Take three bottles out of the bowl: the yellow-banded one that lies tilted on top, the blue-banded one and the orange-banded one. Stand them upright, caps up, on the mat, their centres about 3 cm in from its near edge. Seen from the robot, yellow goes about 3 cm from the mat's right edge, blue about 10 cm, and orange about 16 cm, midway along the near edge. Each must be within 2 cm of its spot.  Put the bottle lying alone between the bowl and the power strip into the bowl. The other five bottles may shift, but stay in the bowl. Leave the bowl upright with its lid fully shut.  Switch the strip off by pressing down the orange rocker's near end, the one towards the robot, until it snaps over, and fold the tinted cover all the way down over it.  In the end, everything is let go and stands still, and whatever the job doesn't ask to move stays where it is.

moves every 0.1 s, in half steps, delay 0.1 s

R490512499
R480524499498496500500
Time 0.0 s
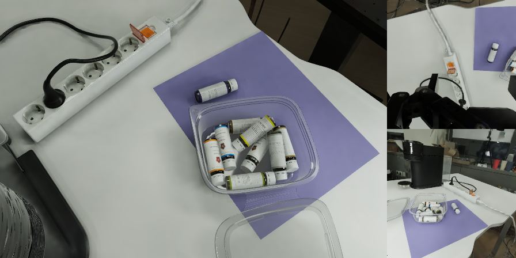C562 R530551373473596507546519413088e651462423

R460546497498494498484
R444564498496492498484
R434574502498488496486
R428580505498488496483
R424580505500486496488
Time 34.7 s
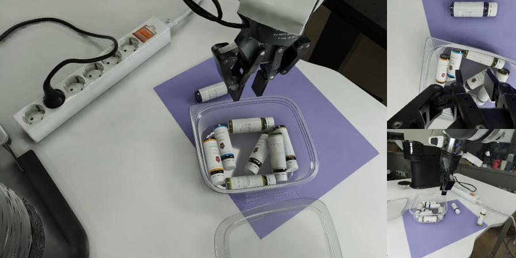C562 R519611322484598489592519534034e584464380

R480514461540516527500
R479528453542516529500
R477544454542516531500
R475554458542516531500
R472562466538516530500
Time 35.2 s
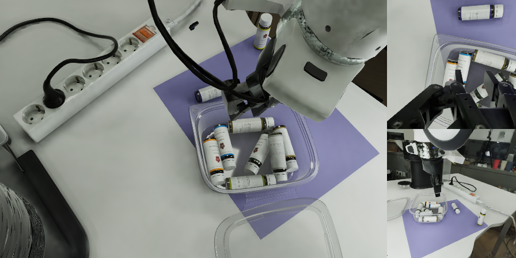C562 R518616316470594514591524533034e588469367

R474558470534514528500
R474550474529510524500
R477540483517506517500
R481528487509504511500
R484518495503504508500
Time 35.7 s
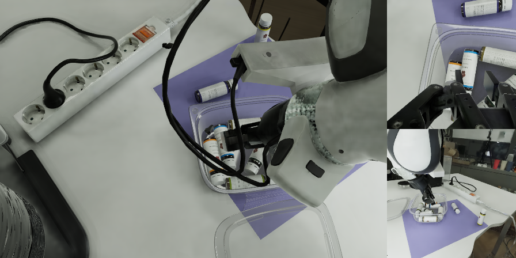C562 R516627312460586533590529533034e589481351

R488508497502504506500
R492504497502502506500
R496504496
R498506496
R500504494
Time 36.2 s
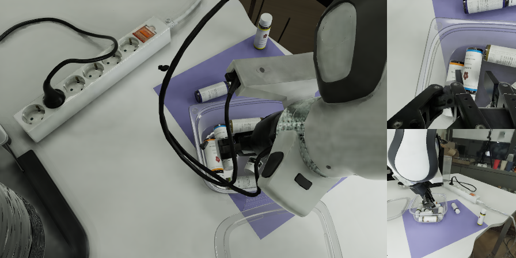C562 R514632312459584535590530532034e588486347

R500500494
R501494492
R501490492
R501488492
R501488492
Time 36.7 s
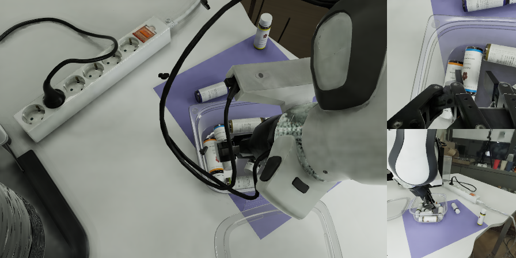C562 R514634312459584536590530532034e588487346

R500488494
R502488494
R502490496
R502492498
R502494502
R502494502
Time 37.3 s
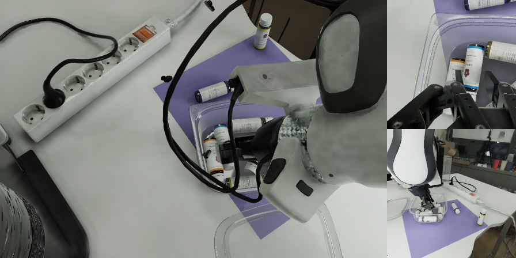C562 R514633311458583536589532532034e589487346

R502496502
R504496502
R504498502
R506500504
R506500504
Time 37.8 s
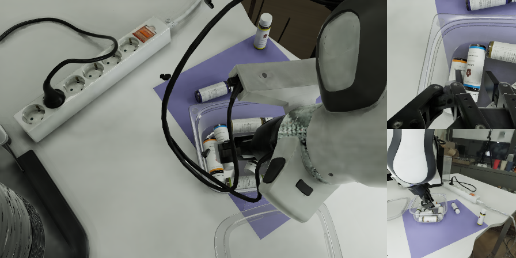C562 R514632311457583535589532532034e589487346

R506500504
R504500504
hold
hold
hold
hold
